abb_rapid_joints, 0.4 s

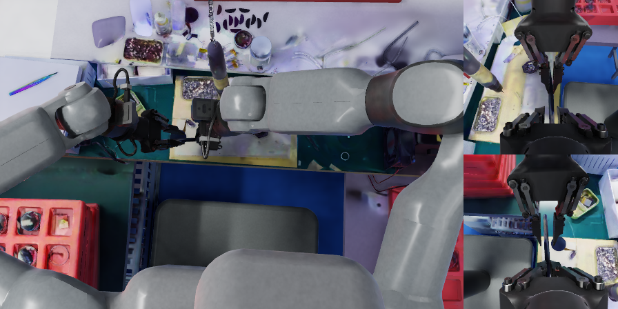R joints 49 80 -105 103 91 -26 -12, 365 105 165, -3 35 -94, 100 8 0, 8. L joints -19 -21 76 -112 -39 22 38, 362 143 167, 6 -57 -82, -100 -9 0, 22. Camera 113 11 1328, 19 1 -98, 6 -100 0
T_ROB_R: MoveAbsJ [49.1,80.1,-105.0,102.8,91.2,-25.9,-12.1], vmax, fine, tool0;
T_ROB_R: g_MoveTo 8.1;
T_ROB_L: MoveAbsJ [-19.0,-20.6,76.4,-111.8,-39.0,22.2,38.2], vmax, fine, tool0;
T_ROB_L: g_MoveTo 21.7;

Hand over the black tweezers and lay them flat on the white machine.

T_ROB_R: MoveAbsJ [49.1,80.0,-105.1,102.9,91.2,-25.9,-12.0], vmax, fine, tool0;
T_ROB_R: g_MoveTo 2.4;
T_ROB_L: MoveAbsJ [-18.2,-21.4,76.6,-111.4,-39.1,22.2,37.2], vmax, fine, tool0;
T_ROB_L: g_MoveTo 1.6;
